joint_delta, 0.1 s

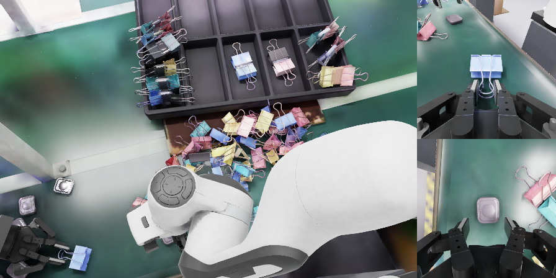R joints 30 23 23 -134 -10 157 -85, 301 130 54, -4 9 -100, 99 17 -2, 52. L joints -75 -77 114 -124 39 97 71, 326 411 23, -38 -71 -59, -89 45 3, 22. Camera 158 89 936, 36 -10 -93, -27 -96 0

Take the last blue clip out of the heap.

R528529471506472533535499 L484485524505535541502478
